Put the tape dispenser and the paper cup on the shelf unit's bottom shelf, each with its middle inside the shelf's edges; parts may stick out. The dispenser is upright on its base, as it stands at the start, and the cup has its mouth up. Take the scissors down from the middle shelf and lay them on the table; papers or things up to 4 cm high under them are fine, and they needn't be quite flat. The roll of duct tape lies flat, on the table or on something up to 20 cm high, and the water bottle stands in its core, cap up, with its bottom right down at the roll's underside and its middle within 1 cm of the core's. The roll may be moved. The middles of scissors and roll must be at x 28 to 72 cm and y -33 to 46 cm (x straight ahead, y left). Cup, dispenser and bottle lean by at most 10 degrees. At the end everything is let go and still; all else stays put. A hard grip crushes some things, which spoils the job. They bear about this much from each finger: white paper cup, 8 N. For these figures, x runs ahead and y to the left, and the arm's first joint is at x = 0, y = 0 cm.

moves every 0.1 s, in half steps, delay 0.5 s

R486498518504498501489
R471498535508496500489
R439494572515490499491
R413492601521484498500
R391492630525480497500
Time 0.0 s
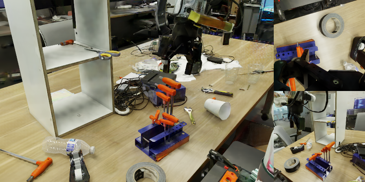C527 R531575421486596475417474451083e611481345

R378494647527478495500
R372496656529476497500
R369498660529474497500
R367498660529474499500
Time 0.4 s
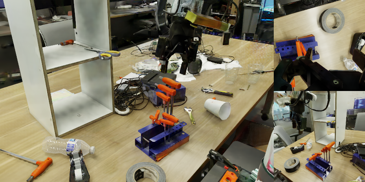C527 R527574426484596479418475449071e608480348

R367498660528474501500
R367496660528472503500
R367494662529470506500
R372496656527472505500
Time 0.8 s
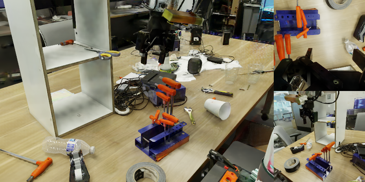C527 R511573445485599492423483438071e596478360

R375500651527472507500
R395512622519478506500
R414524595515482505500
R443518562507488503500
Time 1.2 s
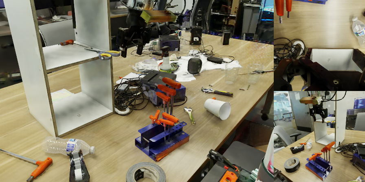C527 R493573466483598504431491428071e580479374

R464508538504492503500
R478496520501496504500
R485488513
R490488508
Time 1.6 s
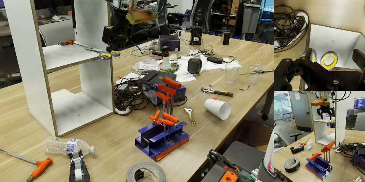C527 R478574485479597514441499420071e568484385

R490490508
R493494507
R495498505
hold
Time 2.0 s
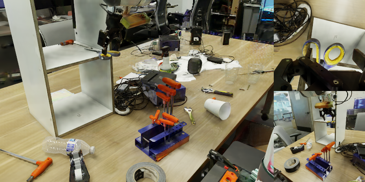C527 R473577490479596516443501418071e563488390

hold
hold
hold
hold
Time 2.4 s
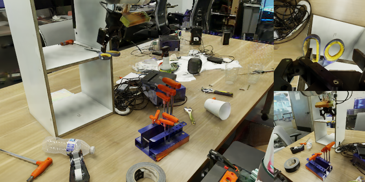C527 R472575491477596516444500417071e563488390

hold
hold
R500506500
R498516502500498500500
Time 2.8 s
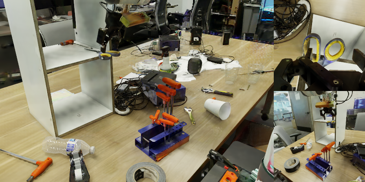C527 R472576491477596516444500417071e563488391

R495524503
R493528505
R493530505
R493530505
R493530505
R493528505
R495520503
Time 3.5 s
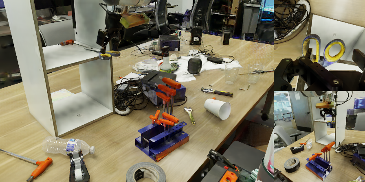C527 R471577491477596515444500417071e562489391

R495512503
R498504502
hold
hold
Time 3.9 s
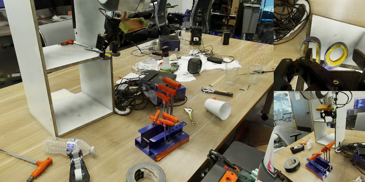C527 R470582492477596515444500417071e560490393

hold
hold
hold
hold
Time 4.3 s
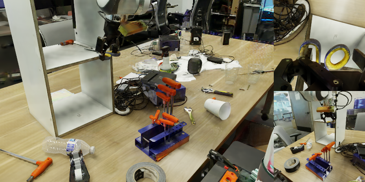C527 R469584492476596515445500417071e560491393

hold
R502500498500500500460
R502500498500500500460
R502500498500500500460
R502500498500500500460
R502500498500500500460
R500500498500500500460
R503480496500498500460
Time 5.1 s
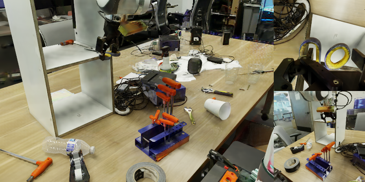C527 R469584492476596516445500417059e560491393

R505460497
R538450483500482500490
R573442469500466502490
R616450457500450502490
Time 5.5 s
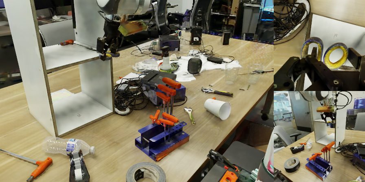C527 R469584492476596516445500417055e560491393

R648460449500442502490
R669478449498438502490
R674490452498436502490
R675510479500440500490
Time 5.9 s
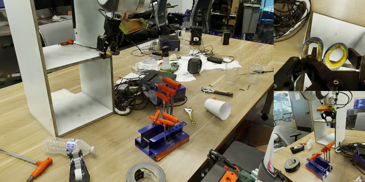C527 R470581493475596515449500414055e561490392

R676524508500446500490
R661548541500458498490
R646566567501468496490
R621594578501480496490
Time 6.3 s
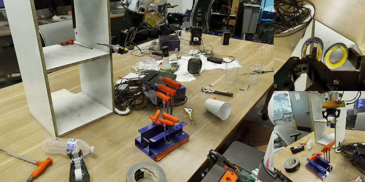C527 R492576490470595507479500402055e572484388

R599616586499486496490
R579642576499492496490
R568658568499496496490
R555672543
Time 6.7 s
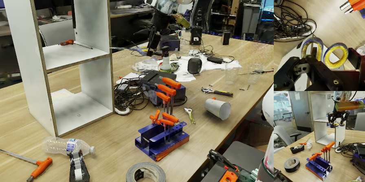C527 R518581496469595501503502400055e578483388

R548676524498496498490
R538678505
R532678490
R523674484
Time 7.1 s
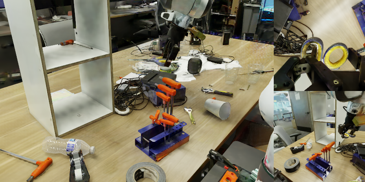C527 R534600505471596499508501400055e577488399

R518668481500498500490
R511640488
R507614493
R501578504
